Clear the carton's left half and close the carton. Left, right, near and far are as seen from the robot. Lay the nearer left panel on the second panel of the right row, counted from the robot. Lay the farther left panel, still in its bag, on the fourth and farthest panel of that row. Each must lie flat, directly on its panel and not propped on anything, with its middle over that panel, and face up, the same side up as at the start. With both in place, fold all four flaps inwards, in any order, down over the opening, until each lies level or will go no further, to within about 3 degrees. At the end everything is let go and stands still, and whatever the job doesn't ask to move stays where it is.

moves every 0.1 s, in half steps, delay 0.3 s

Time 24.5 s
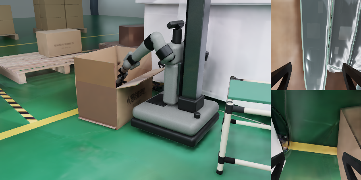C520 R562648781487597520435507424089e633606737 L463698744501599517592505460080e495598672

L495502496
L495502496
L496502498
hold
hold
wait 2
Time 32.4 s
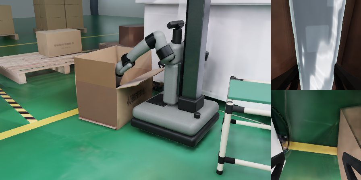C520 R562648781487597520435507424089e633606737 L465719684528595484582468452051e485598653

L483498510
L489500505507502510514
L492502499514500519514
L490504493518498521513
L481502481514496519500
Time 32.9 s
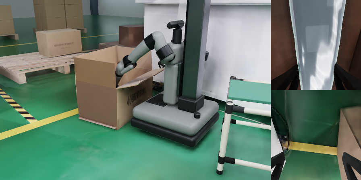C520 R562648781487597520435507424089e633606737 L461719687526596486582471450052e487600655

L479500481507498512500
L482498486499498506500
L489496495498500504479
L492496499500500503479
L492496496500500503489
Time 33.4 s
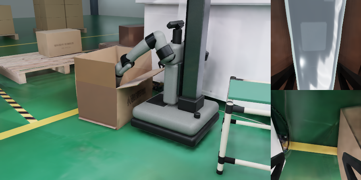C520 R562648781487597520435507424089e633606737 L461721686515599497585485449064e484597650

L489496495500500503492
L492496499500500503492
L494498499498500501492
L497488500
L499480498
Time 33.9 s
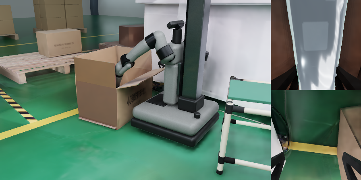C520 R562648781487597520435507424089e633606737 L460720686515599497585486449051e484597650

L501458504
L500444507
L494434509
L493432510
L495460504
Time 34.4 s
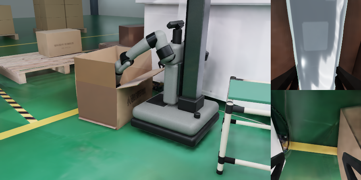C520 R562648781487597520435507424089e633606737 L461714687515599496584485448051e483592649

L496486501
hold
L502504496
L502502496
L502502496
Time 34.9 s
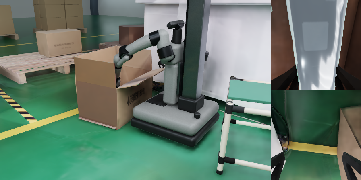C520 R562648781487597520435507424089e633606737 L460705689514599496584487448050e482585649

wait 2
L505504514e503506508
L516510555501500502490e511522532
L540514612502502503490e527538564
L579514665506504501490e546548590
L612510681505502496490e562552601
L632504666504498492490e571546597
L627496637503492490490e573534583
L610492603502492489490e564522564
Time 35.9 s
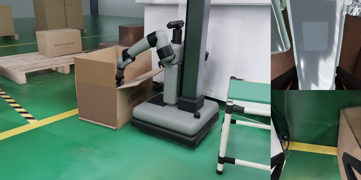C520 R562648781487597520435507424089e633606737 L469708713511599497586489451050e489591661

L576492563501496492490e542512541
L534496527e517504517
L505498506
L496498501
L498496504
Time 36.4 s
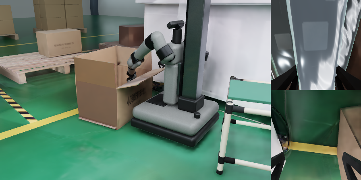C520 R562648781487597520435507424089e633606737 L492707735518598499588484455050e501597676

L498496504
L501498504
hold
hold
hold
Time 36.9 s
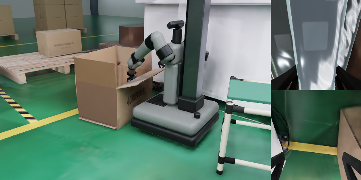C520 R562648781487597520435507424089e633606737 L491707735517599498588484455050e502598676

hold
L501512502
L501524502
L507528500
L511524502
L508516504
L507512502
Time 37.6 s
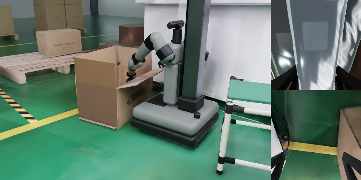C520 R562648781487597520435507424089e633606737 L489710734516599498589485456050e503599677

L507506502502500499531
L505502504502500499531
L502500503500500500522
hold
L504500502
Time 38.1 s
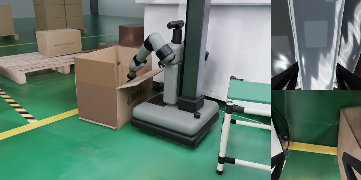C520 R562648781487597520435507424089e633606737 L490712734517599498588484456076e506602678

hold
hold
L502490499
L502478499
L495460496500500500511
L483452490501500504511
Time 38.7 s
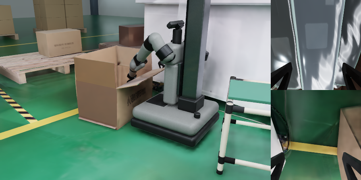C520 R562648781487597520435507424089e633606737 L492712735518598498588483456079e505600678

L481452487499500506506
L481454484
L486472491
L487490492
L490500493
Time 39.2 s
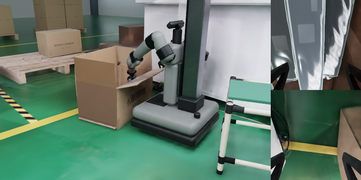C520 R562648781487597520435507424089e633606737 L493701734520598499588482455089e499595674

L491502491
L494502495
L496502495
L498502497
hold
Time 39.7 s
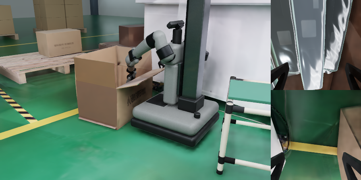C520 R562648781487597520435507424089e633606737 L491700734518598499588483455089e497592673

hold
hold
L490488510504502502500e496492498
L465456540517514510500e487474492
L433404581534528520500e477444485
L410342618548542529500e470416475
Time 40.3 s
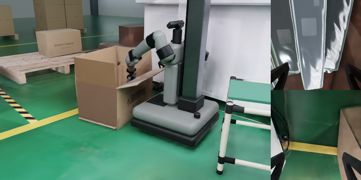C520 R562648781487597520435507424089e633606737 L491700733518598499588484455089e496590672

L413284635557554538500e471392467
L437238635562564544500e478376457
L474206620561570550500e489368448
L515194595555574552500e503368443
L550212562546572553500e518378443
